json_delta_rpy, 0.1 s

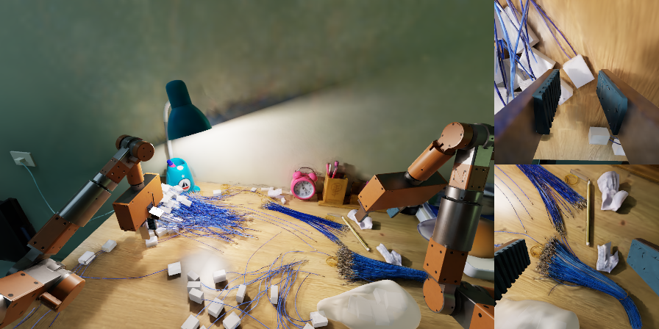R 548 -347 158, 37 7 -93, 18 -98 -1, 88. L 597 302 55, 0 0 -100, -99 17 0, 32. Base. Camera 51 3 574, 88 0 -47, 0 -100 0

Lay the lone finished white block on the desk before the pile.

{"left": {"position": {"x": -0.2, "y": -1.4, "z": -0.5}, "rotation": {"roll": 0.0, "pitch": 0.1, "yaw": 3.2}}}
